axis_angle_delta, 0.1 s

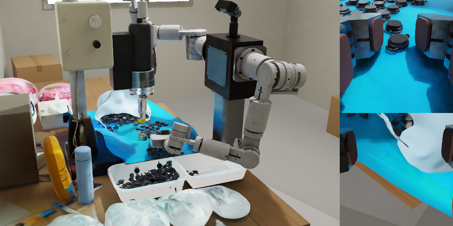R 341 -423 291, 1 3 -100, 67 -74 -1, 101. L 338 -121 19, -19 -95 -24, -98 20 -4, 47. Camera 945 1676 831, -32 -88 -34, -94 34 0

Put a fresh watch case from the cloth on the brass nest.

right position: 0.0 0.0 0.0; rotation: 0.46 -0.28 0.84 0.1
left rotation: -0.86 0.31 0.40 0.1; gripper: 3.0
